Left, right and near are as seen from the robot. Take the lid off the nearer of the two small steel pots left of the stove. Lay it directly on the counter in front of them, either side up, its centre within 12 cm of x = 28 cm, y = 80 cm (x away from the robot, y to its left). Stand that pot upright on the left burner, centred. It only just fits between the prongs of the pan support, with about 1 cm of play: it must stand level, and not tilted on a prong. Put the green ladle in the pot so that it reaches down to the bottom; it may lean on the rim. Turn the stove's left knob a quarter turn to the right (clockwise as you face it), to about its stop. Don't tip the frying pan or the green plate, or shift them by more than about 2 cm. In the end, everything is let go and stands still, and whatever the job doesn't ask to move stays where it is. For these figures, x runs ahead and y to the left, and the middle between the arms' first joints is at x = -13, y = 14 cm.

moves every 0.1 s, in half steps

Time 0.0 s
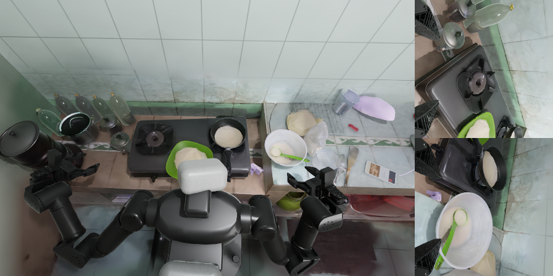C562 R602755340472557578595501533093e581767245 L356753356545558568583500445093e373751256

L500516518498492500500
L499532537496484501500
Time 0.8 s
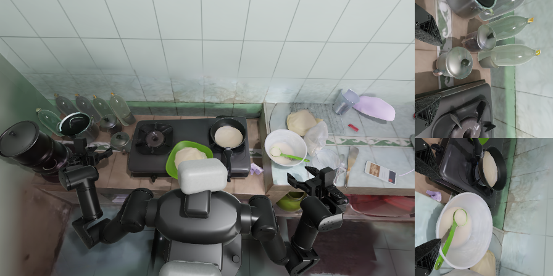C562 R602755340472557578595501533093e581767245 L353779385507566575600500491077e379764275

L514584603494460499489
L514582605494460499492
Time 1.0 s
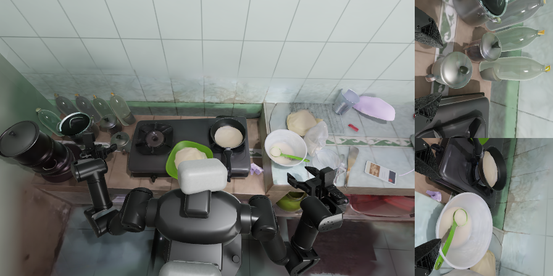C562 R602755340472557578595501533093e581767245 L352788395494568573600501507071e385769286

L516576601496462499490
L519572596495466497493
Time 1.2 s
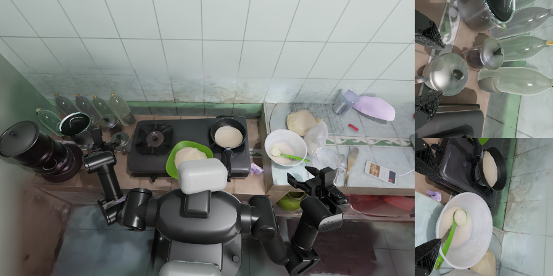C562 R602755340472557578595501533093e581767245 L352794402485569571598502519067e391773295

L516554572495476497494
L514534552497484496500
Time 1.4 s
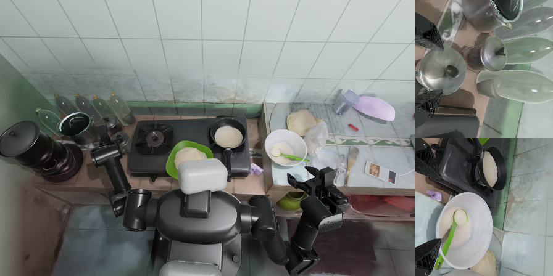C562 R602755340472557578595501533093e581767245 L354800410479570568596501528063e399774304

L503514526500490498500
L506504511
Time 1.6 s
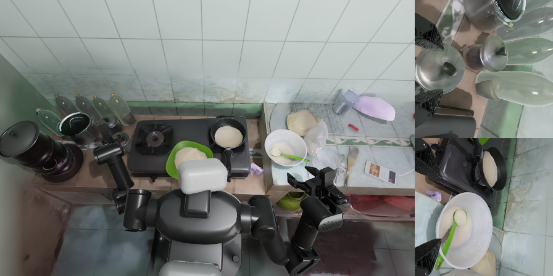C562 R602755340472557578595501533093e581767245 L354802413477571567595500532061e402774308

hold
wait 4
L496516509
